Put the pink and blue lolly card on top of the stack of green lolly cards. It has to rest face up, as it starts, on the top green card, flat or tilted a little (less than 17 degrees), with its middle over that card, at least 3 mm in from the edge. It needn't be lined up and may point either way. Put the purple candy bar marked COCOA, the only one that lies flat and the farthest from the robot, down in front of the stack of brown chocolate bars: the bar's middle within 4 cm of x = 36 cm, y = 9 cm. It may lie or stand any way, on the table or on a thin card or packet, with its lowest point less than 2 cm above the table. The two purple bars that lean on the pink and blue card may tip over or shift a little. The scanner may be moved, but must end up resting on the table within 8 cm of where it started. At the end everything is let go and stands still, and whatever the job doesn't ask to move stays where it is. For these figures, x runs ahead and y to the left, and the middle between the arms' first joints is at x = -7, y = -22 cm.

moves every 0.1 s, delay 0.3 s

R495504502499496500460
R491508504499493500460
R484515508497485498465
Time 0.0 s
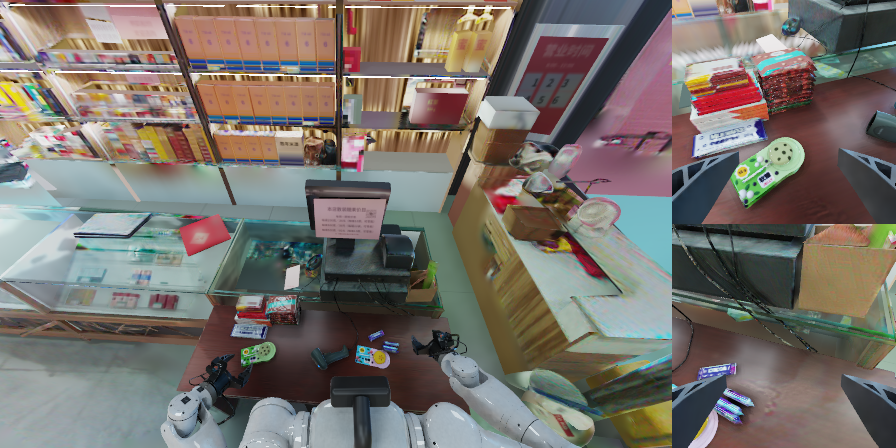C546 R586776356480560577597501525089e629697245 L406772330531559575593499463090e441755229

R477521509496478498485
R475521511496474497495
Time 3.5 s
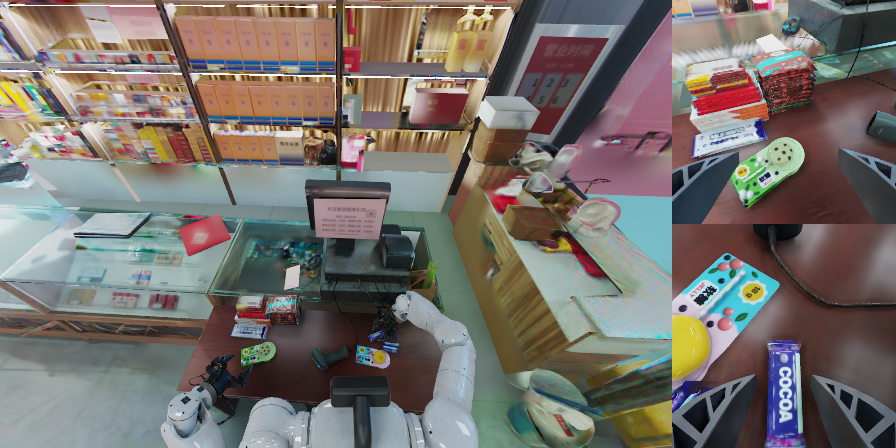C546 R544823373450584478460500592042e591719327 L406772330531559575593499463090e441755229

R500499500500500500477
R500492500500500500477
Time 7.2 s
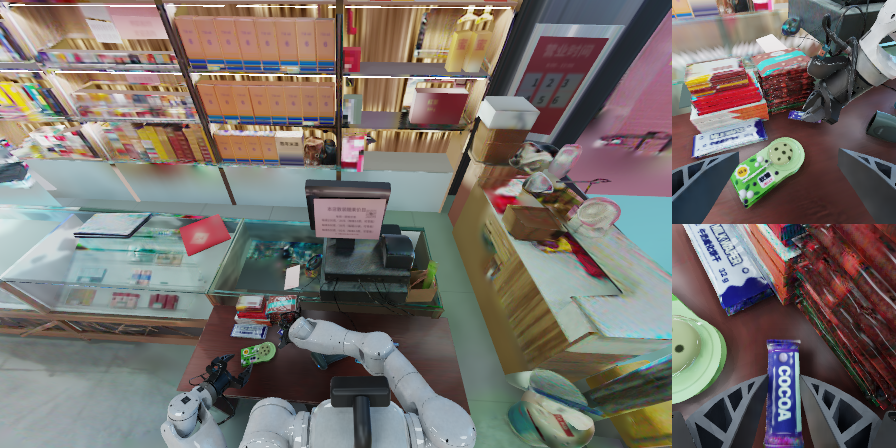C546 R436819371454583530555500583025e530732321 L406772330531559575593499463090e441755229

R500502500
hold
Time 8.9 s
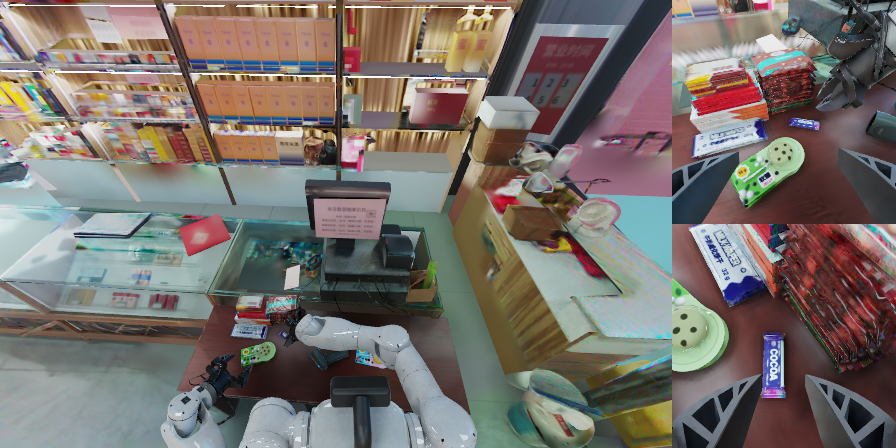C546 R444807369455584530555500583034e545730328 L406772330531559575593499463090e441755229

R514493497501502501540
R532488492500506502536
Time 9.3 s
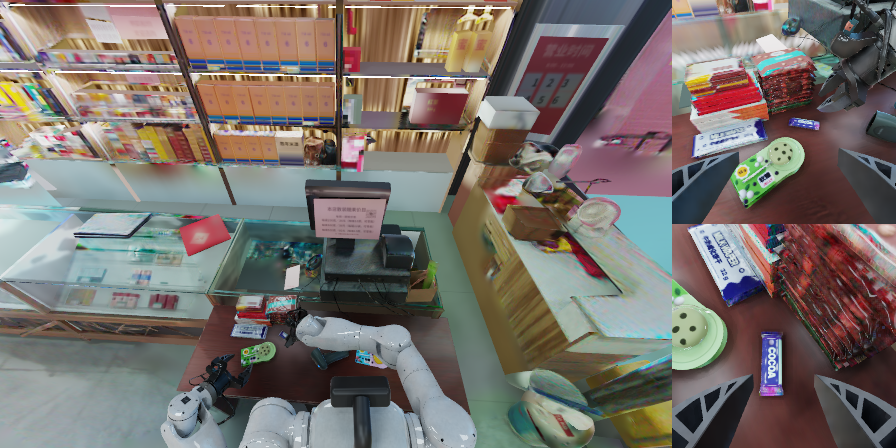C546 R446805368455583531556500583067e549731328 L406772330531559575593499463090e441755229

R562488483502513503500e564504488
R566495482502514503500e562503483
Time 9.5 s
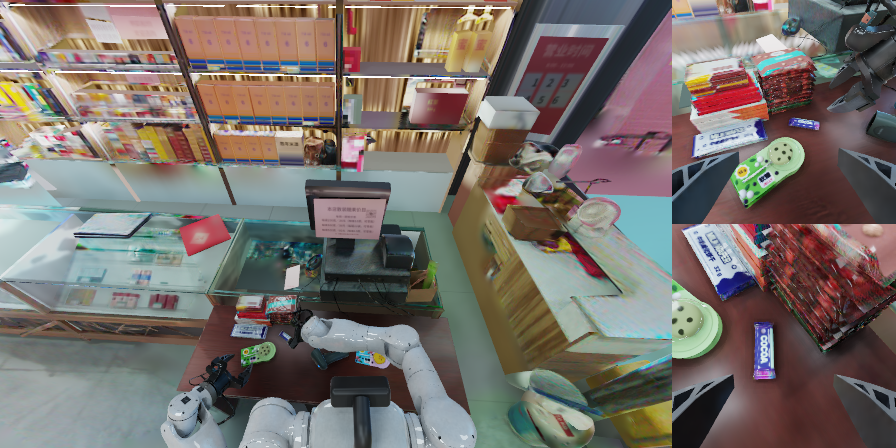C546 R456802367456583535562499578083e559732328 L406772330531559575593499463090e441755229

R567499481502514502500
R569502482502516502500
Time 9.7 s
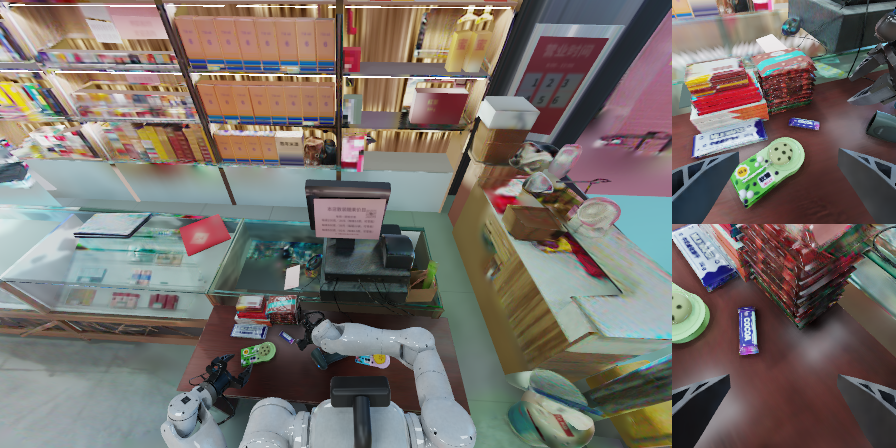C546 R469799365458581541570500572084e572733326 L406772330531559575593499463090e441755229

R567502482503517502500
R568503481503517502500
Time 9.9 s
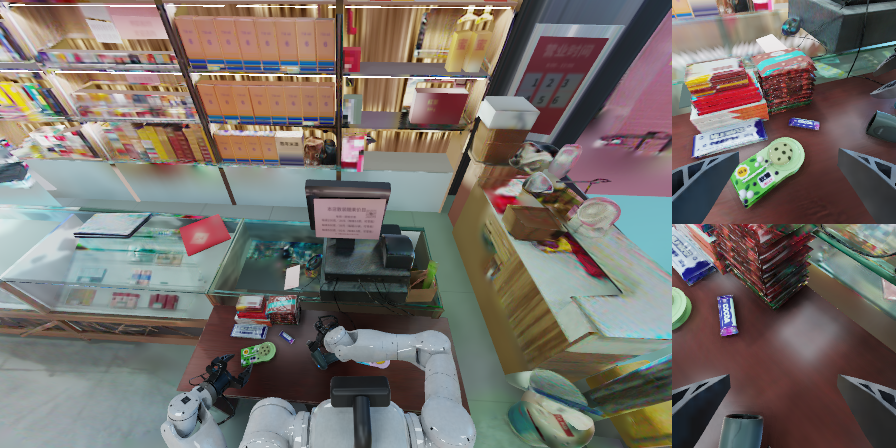C546 R482799362461579547577500564084e584734322 L406772330531559575593499463090e441755229

R567502481503516502500
R568502482503516501500
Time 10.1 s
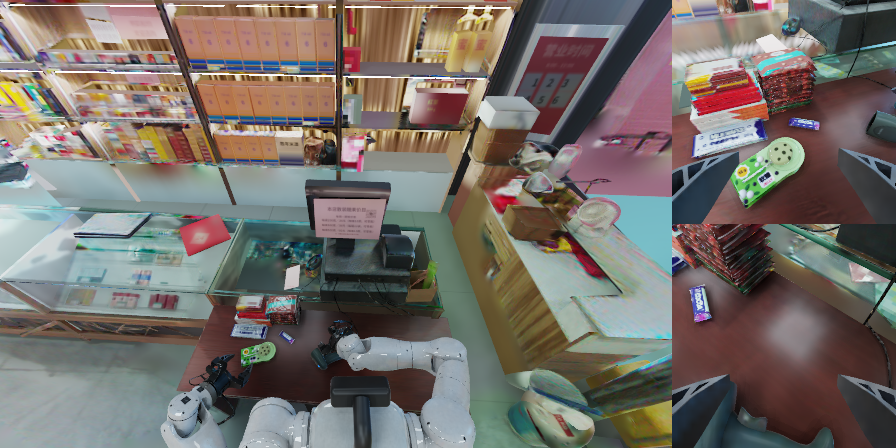C546 R496798359466577554585500553084e595734316 L406772330531559575593499463090e441755229

R568503481502516501500
R566511481502515501500
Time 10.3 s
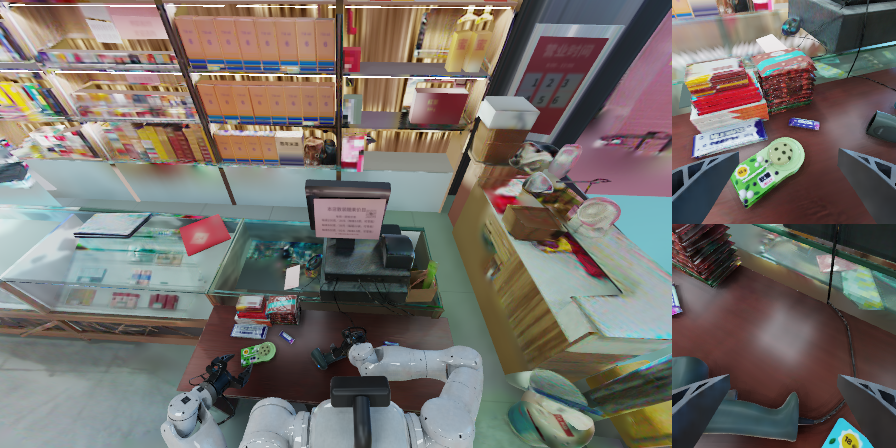C546 R510798356471575560590500543084e604733309 L406772330531559575593499463090e441755229

R565518483502514500500
R551527485501510499500
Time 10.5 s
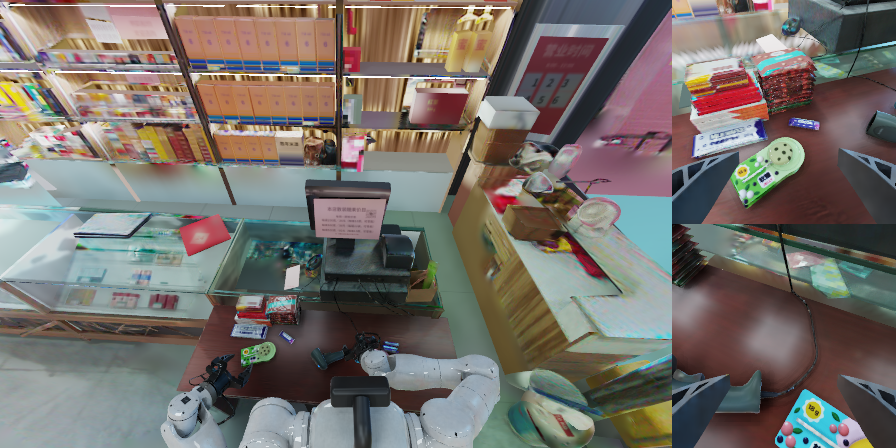C546 R523799354477573565595501532084e613730301 L406772330531559575593499463090e441755229

R538531488501508499500
R523527492500505499500
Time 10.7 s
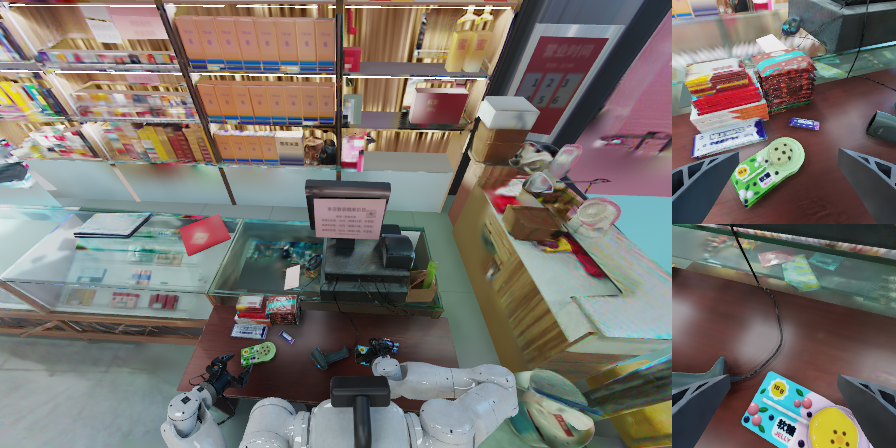C546 R536802351484571568597501522084e618727294 L406772330531559575593499463090e441755229

R513520495
R504509499
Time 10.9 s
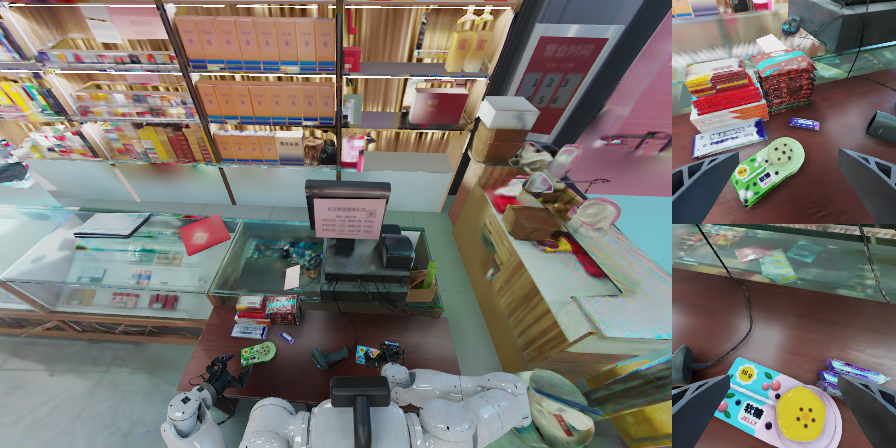C546 R544807349488570570599501517084e621726290 L406772330531559575593499463090e441755229

R501503498
hold
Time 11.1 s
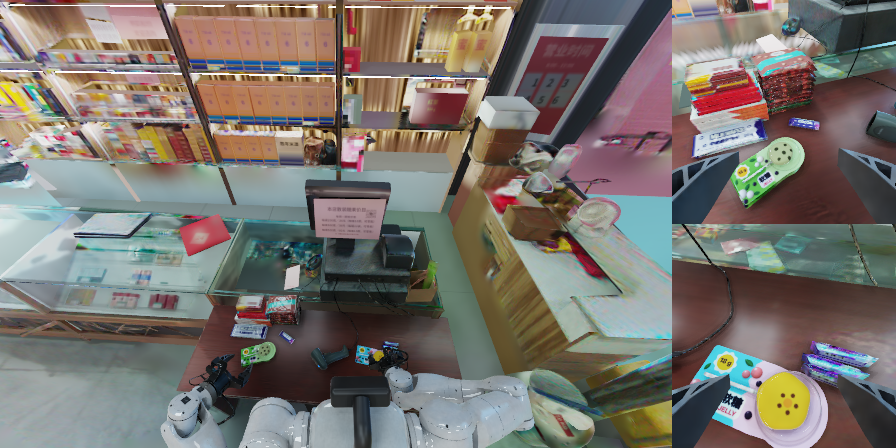C546 R547811348489571570599500515084e621726289 L406772330531559575593499463090e441755229

hold
hold
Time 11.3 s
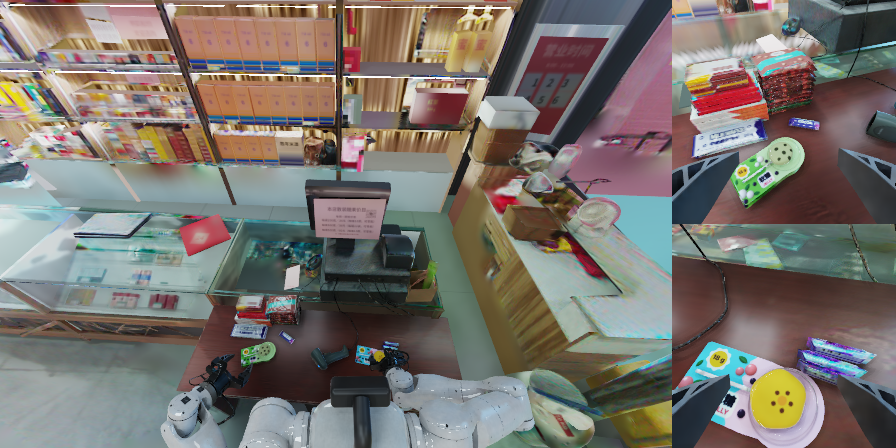C546 R547812348490571570599500515084e621726289 L406772330531559575593499463090e441755229

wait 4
R500507500
R500514500
R499522500
R499525500
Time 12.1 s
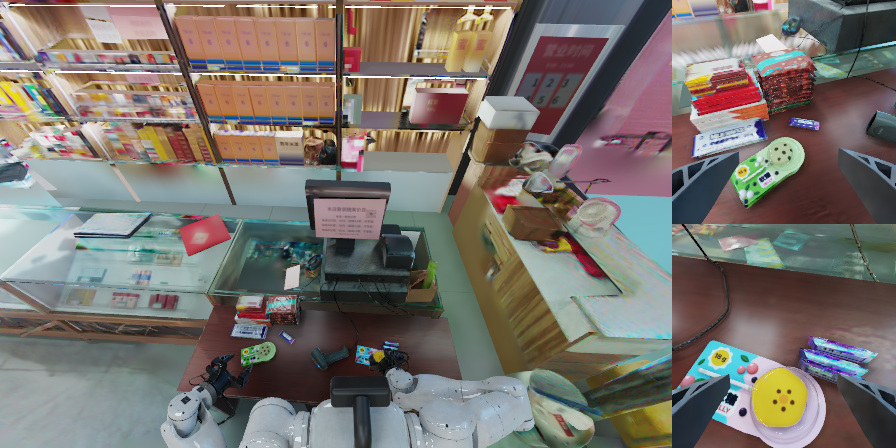C546 R547813348489571570599500515084e621727289 L406772330531559575593499463090e441755229

R500520500
R500513500
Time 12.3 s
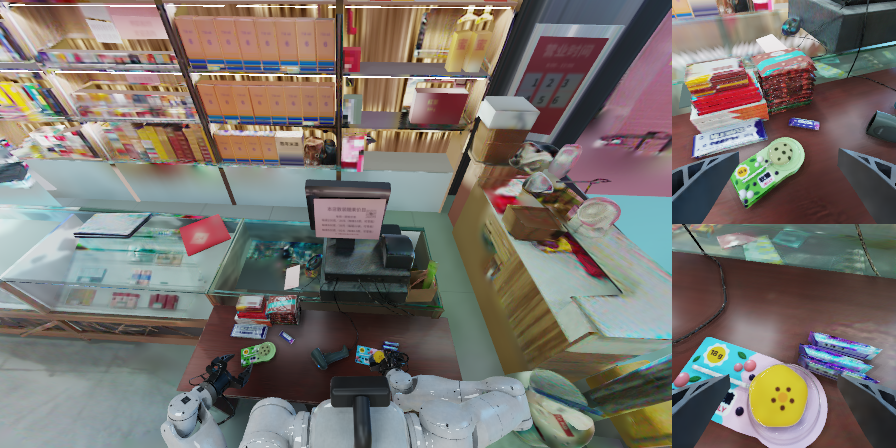C546 R547817348489571570599500515084e620728290 L406772330531559575593499463090e441755229

R499506500
R499502500
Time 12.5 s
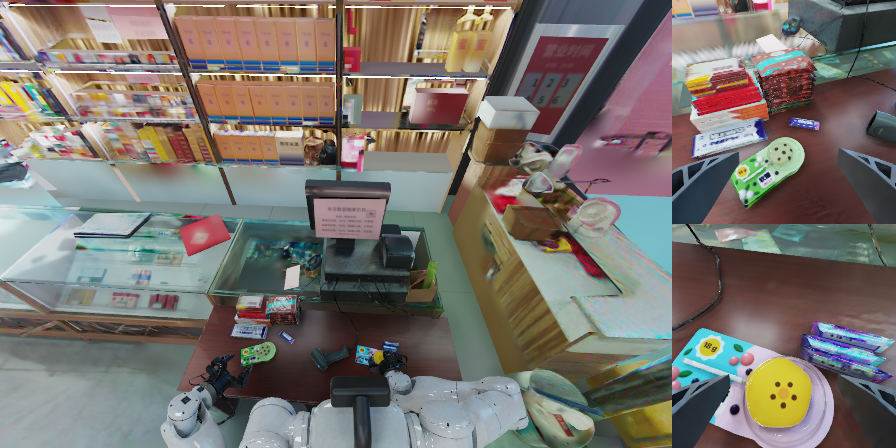C546 R547821348490571570599500515084e618730290 L406772330531559575593499463090e441755229

hold
hold
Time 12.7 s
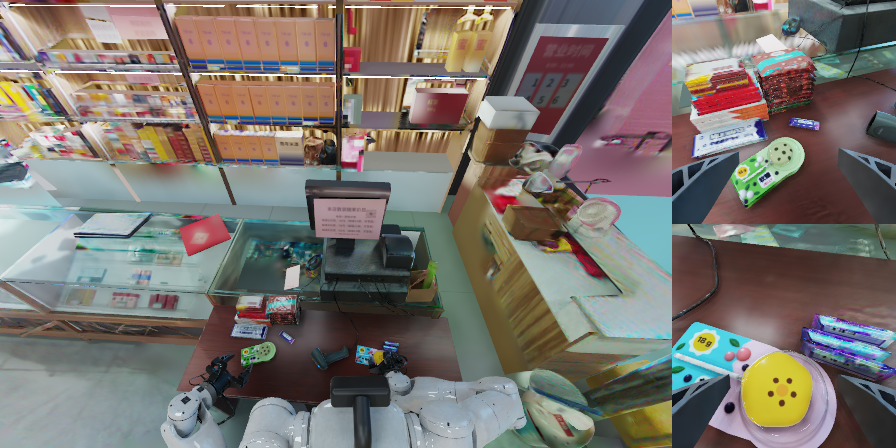C546 R547822348490571570599500515084e618731290 L406772330531559575593499463090e441755229

R499500501500501500460
R499500501500501500460
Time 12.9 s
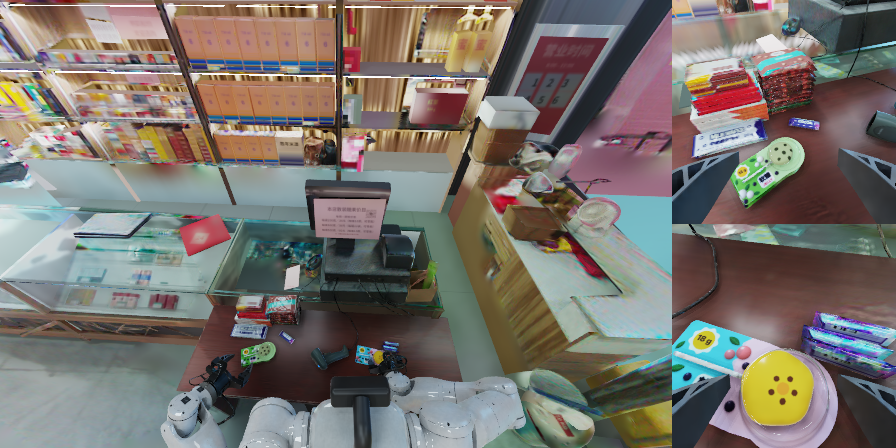C546 R547822348490571570599500515084e618731290 L406772330531559575593499463090e441755229

R499500500500500501460
R500499500500500500460
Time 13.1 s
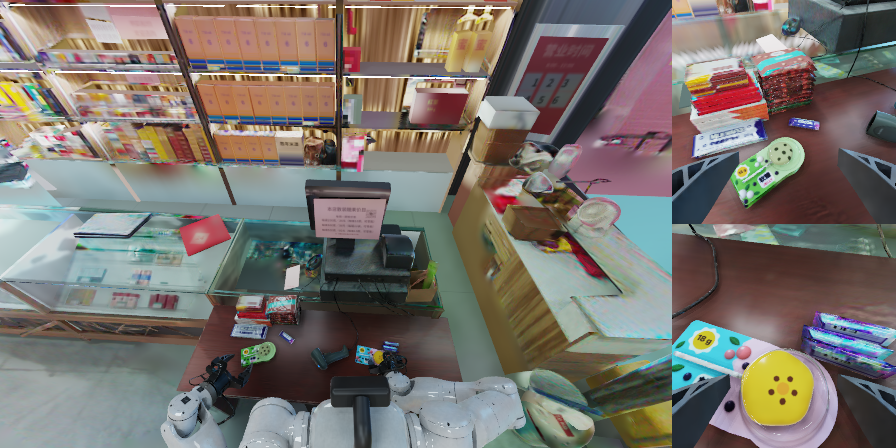C546 R547822348490571570599500515070e618731290 L406772330531559575593499463090e441755229

R501492500500500500460
R500485500500500500460
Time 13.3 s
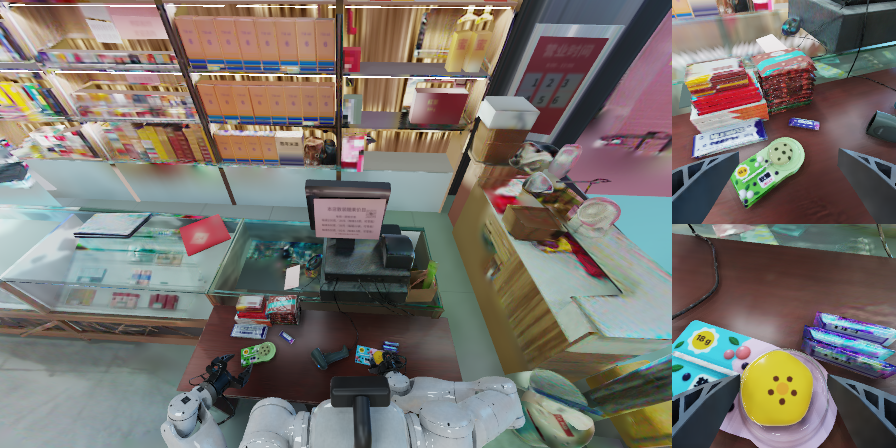C546 R546822348489571570599501515068e618731290 L406772330531559575593499463090e441755229

R495467502501498500490
R490453502501497500490
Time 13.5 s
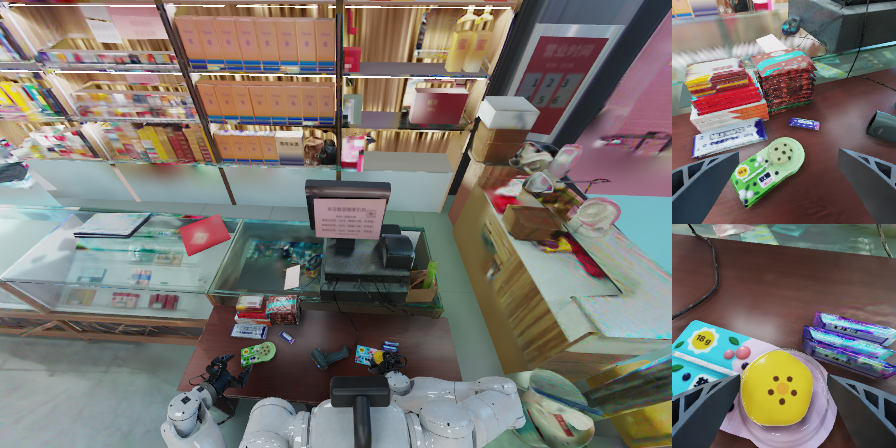C546 R547822348490571570599500515068e618731290 L406772330531559575593499463090e441755229

R472449505501493501490
R457454506501489501490
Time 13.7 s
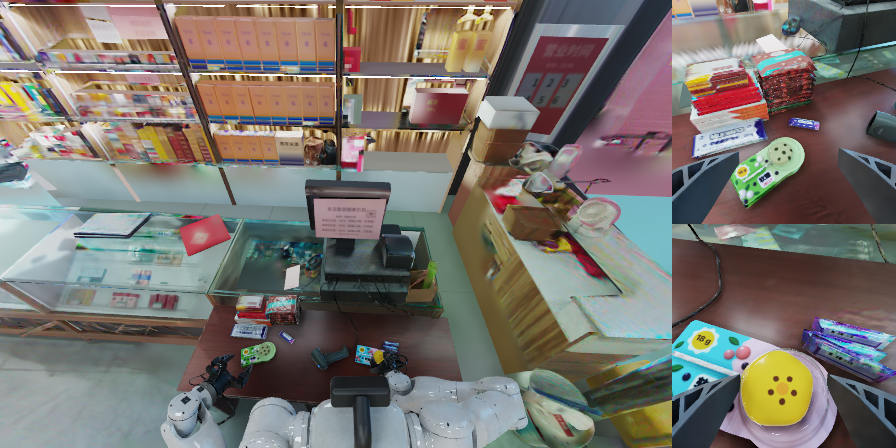C546 R546816347489571569599499516068e620728290 L406772330531559575593499463090e441755229

R442469507501487502490
R435483507501486502490
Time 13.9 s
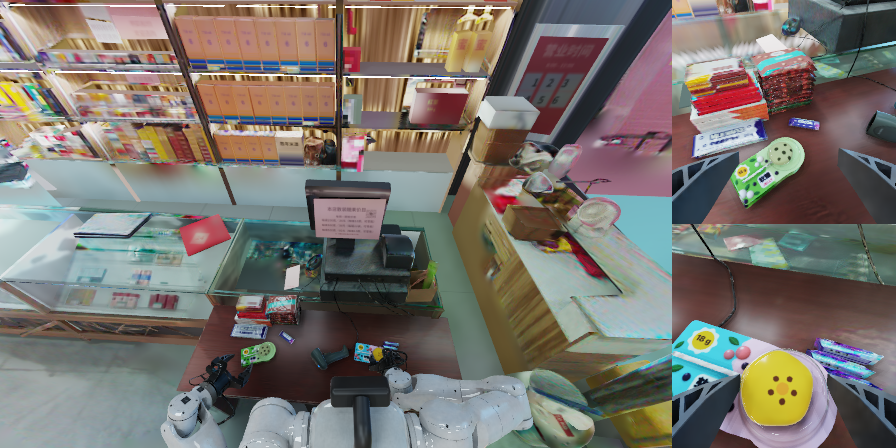C546 R542807348487571569598499520067e620726291 L406772330531559575593499463090e441755229

R432493507500485501490
R432496508501484500490
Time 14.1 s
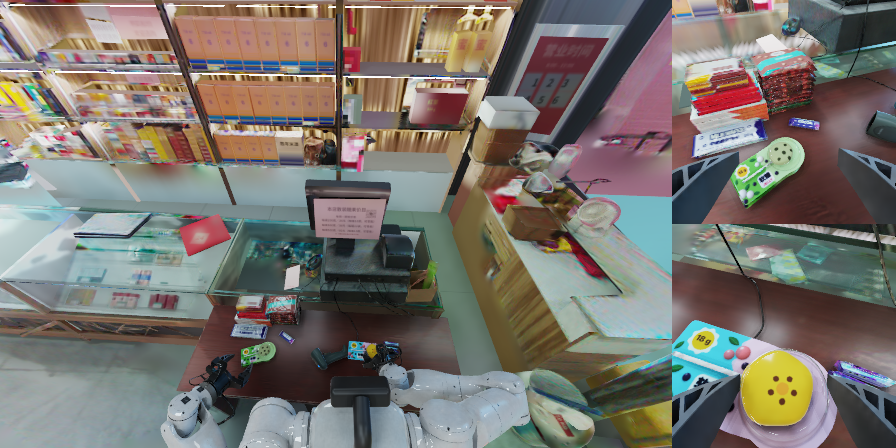C546 R531800349480571568596500529067e618728295 L406772330531559575593499463090e441755229

R431497508501484501490
R432498507500483501490
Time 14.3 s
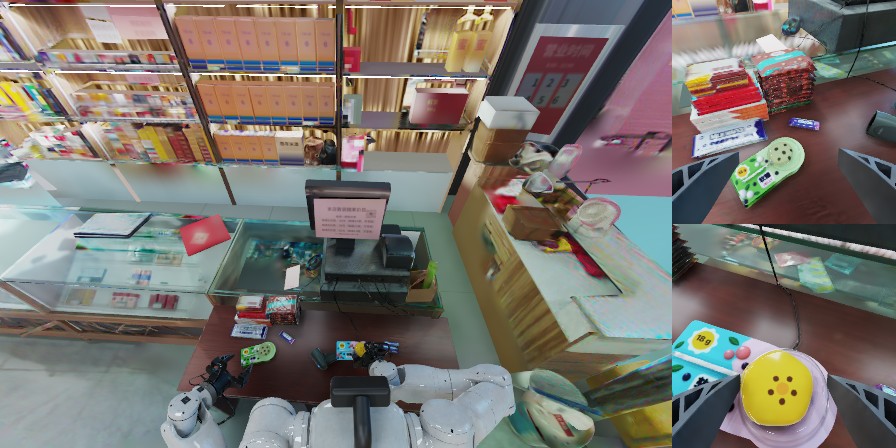C546 R518799349473571565592500539067e611732301 L406772330531559575593499463090e441755229

R433498507501483501490
R433497508501484500490
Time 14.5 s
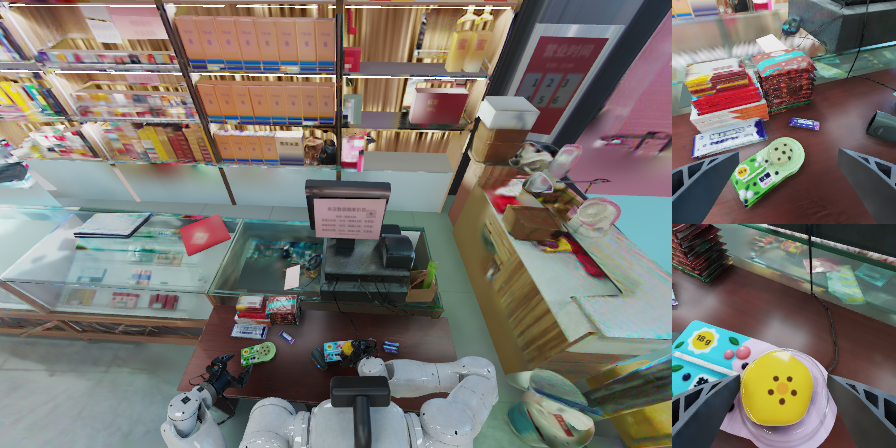C546 R504799350465571561587500550067e604735308 L406772330531559575593499463090e441755229

R433498507500484500490e452499530
R432497507501484501490e451495528
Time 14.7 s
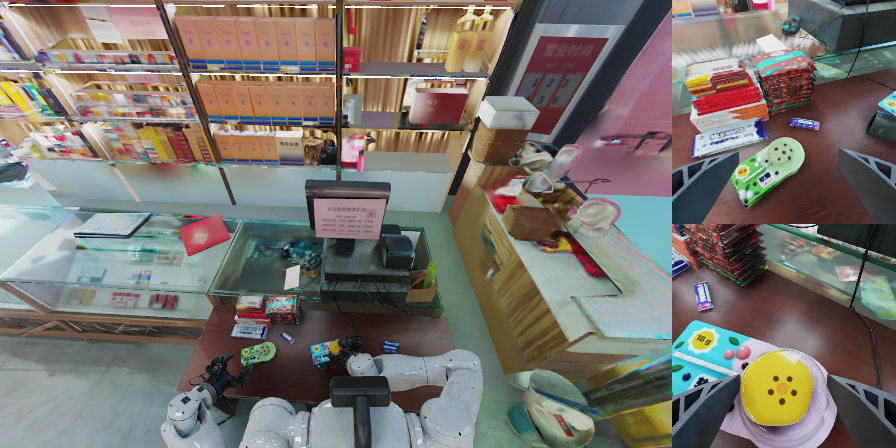C546 R491798351457571556580500560067e595737313 L406772330531559575593499463090e441755229

R434500507501485500490
R434501506501486500490
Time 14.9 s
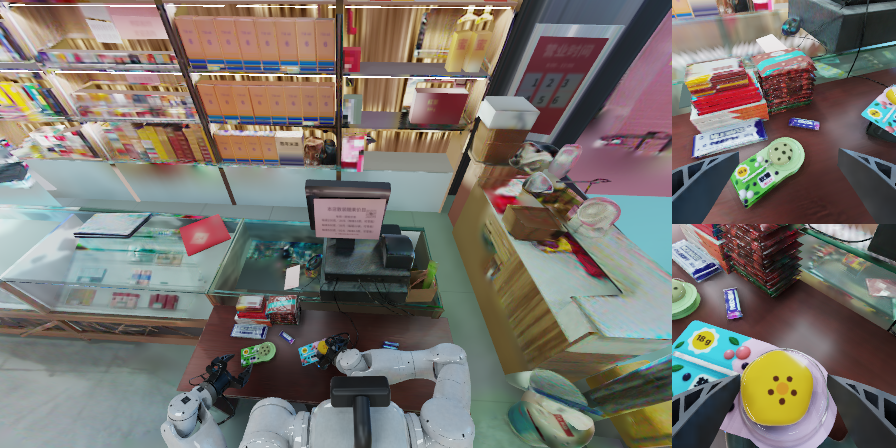C546 R477798352451571551572501569067e586737319 L406772330531559575593499463090e441755229

R435502507501488500490
R437504507501489500490
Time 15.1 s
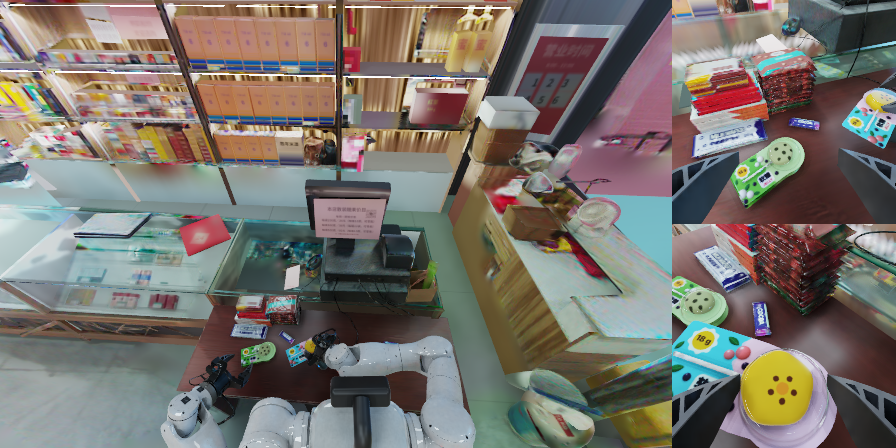C546 R463798353445571545564501577067e576737323 L406772330531559575593499463090e441755229

R446505506501493500490
R456505506501496499490
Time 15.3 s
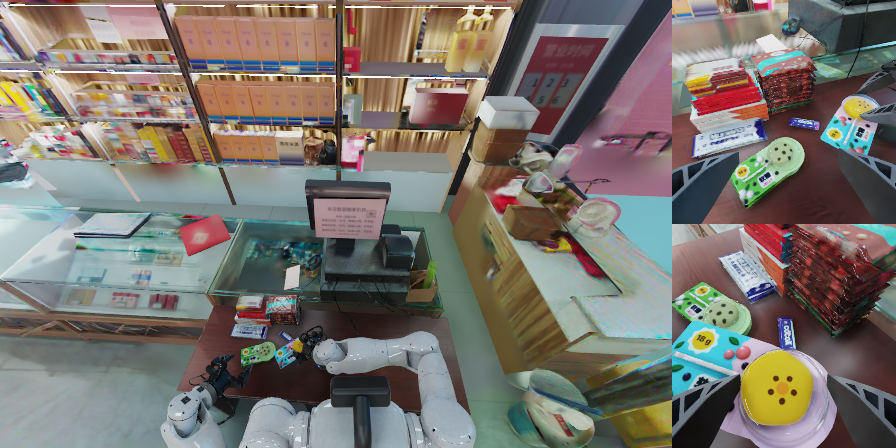C546 R450799354441571540557501582067e565736326 L406772330531559575593499463090e441755229

R470504503
R481502502
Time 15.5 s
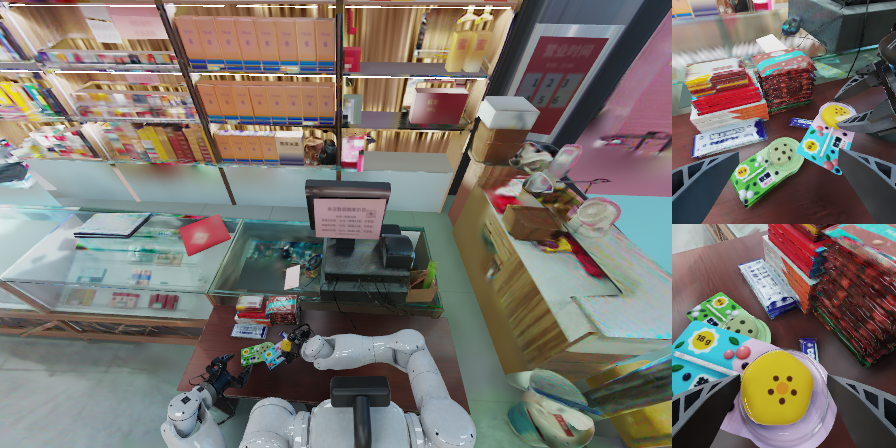C546 R439800355439570537552501585067e554735326 L406772330531559575593499463090e441755229

R492501501
R497500499
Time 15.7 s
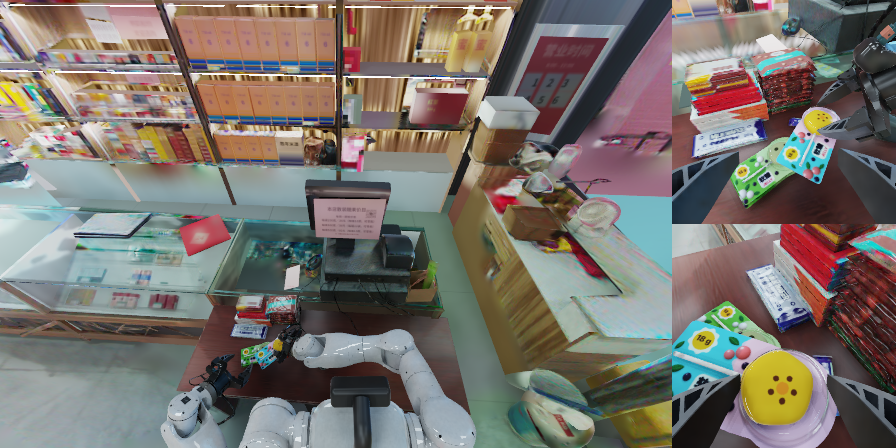C546 R432801355439571536551500586067e548735326 L406772330531559575593499463090e441755229

hold
hold
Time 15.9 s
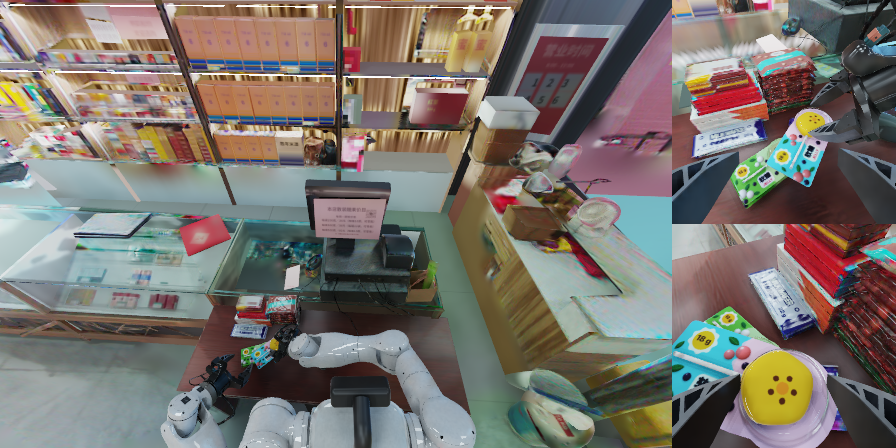C546 R430801355439571536551500586067e545734325 L406772330531559575593499463090e441755229

R493501500
R487502501
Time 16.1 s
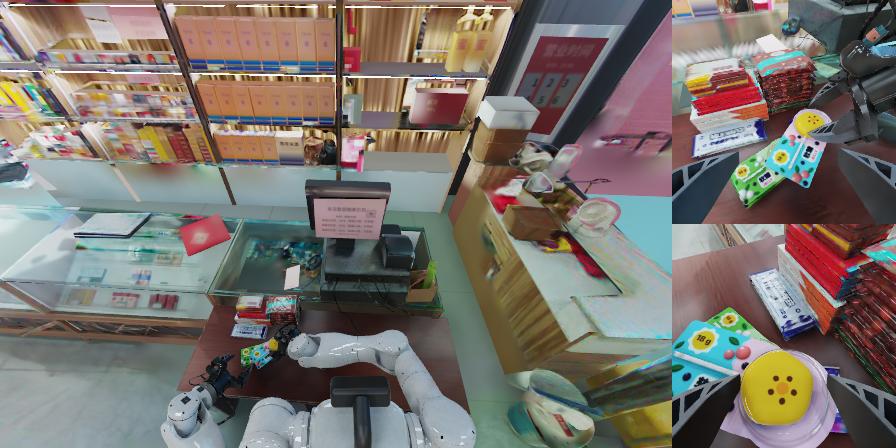C546 R430801355439571536551500586067e544734325 L406772330531559575593499463090e441755229

R474507501
R465513502
R473520500
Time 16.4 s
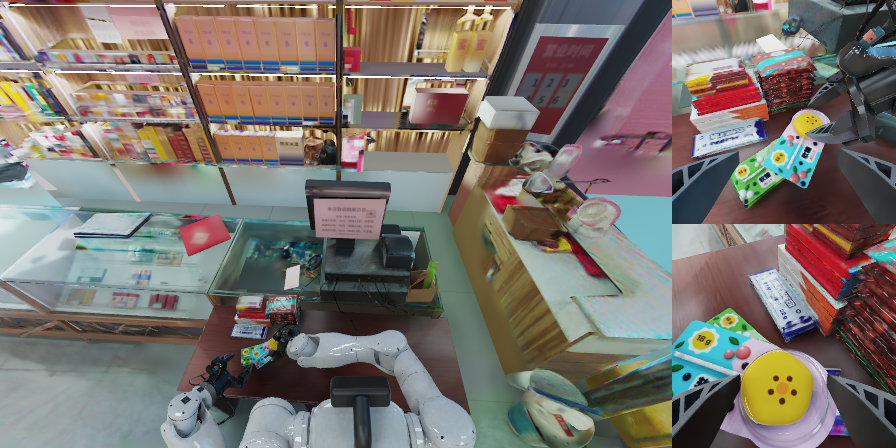C546 R428801356439571536551500586067e541734324 L406772330531559575593499463090e441755229

R487525501
R498522501
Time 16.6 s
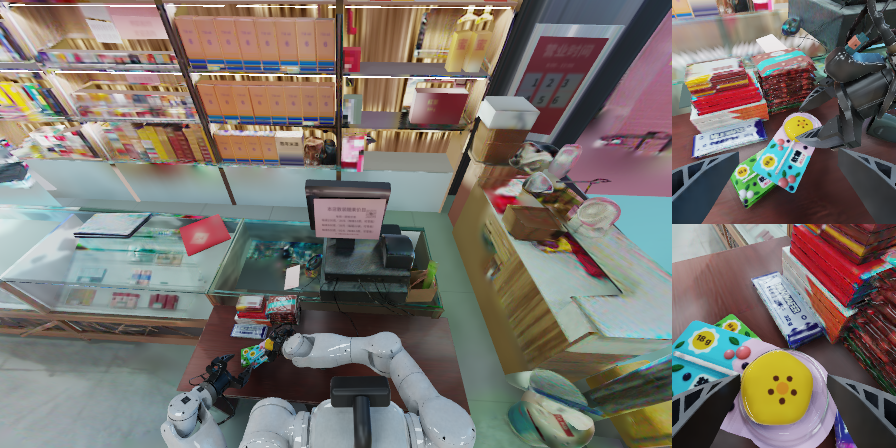C546 R421804356439570536550500586067e535734322 L406772330531559575593499463090e441755229

R500515500
R499506500
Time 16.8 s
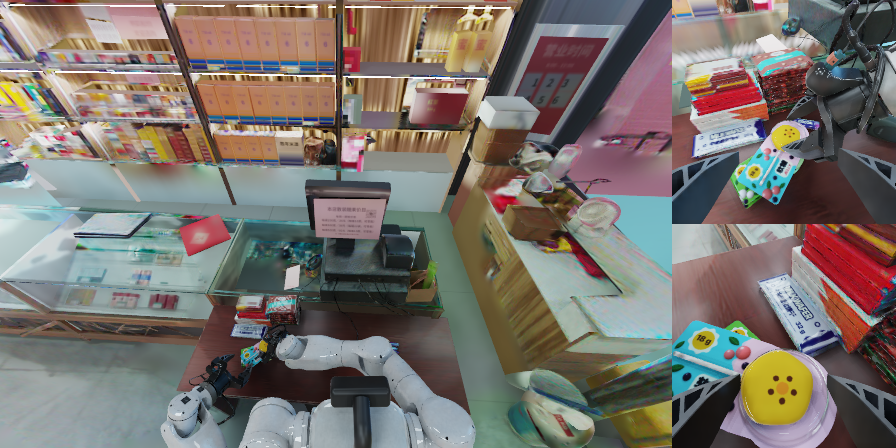C546 R418809356438570536550500586067e530735319 L406772330531559575593499463090e441755229

R499502500
hold
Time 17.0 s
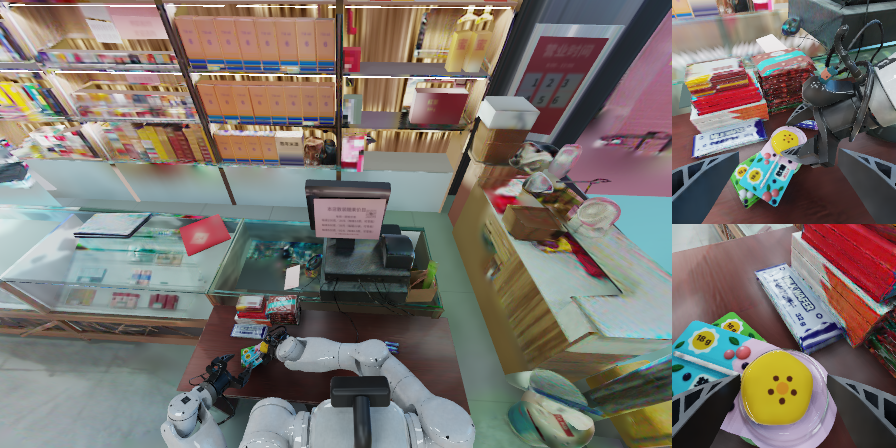C546 R418812356439570536551500586067e528736317 L406772330531559575593499463090e441755229

hold
hold
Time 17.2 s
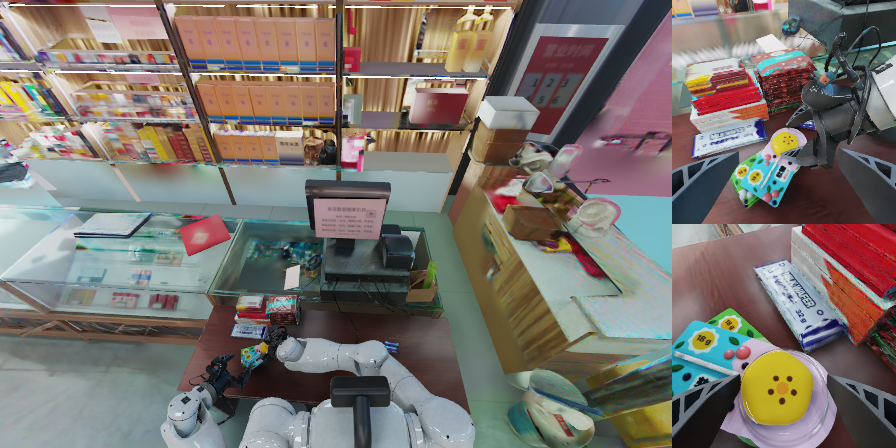C546 R418813356439571536551500586067e528736317 L406772330531559575593499463090e441755229

R500500500500501500519
R500499500500501500519
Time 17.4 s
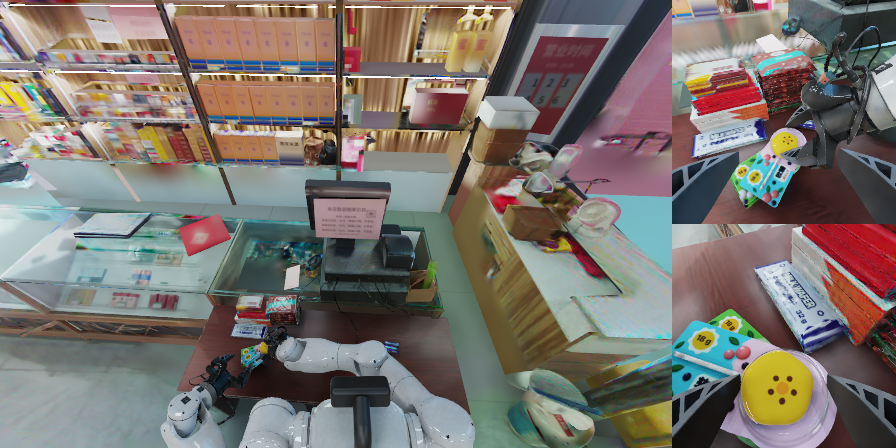C546 R418813356439571536551500586067e528736317 L406772330531559575593499463090e441755229

R500492499500500500516
R500486499
